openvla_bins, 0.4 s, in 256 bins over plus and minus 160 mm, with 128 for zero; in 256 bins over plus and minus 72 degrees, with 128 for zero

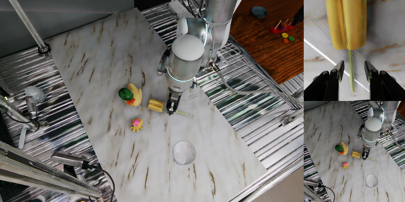R 94 36 967, -3 46 89, 28 -85 45, 40. Camera 896, 3 -46 -89

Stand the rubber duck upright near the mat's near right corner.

128 128 127 127 128 128 108
